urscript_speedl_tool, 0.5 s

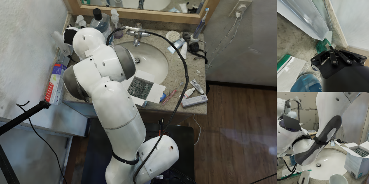R -383 859 673, -30 74 61, -39 -68 62, 0. Camera 909, 1 94 33, 100 -1 0

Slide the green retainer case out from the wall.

speedl(in_tool([0.000, -0.008, 0.004, 0.00, 0.00, 0.00]), a=5)
rq_move(254)
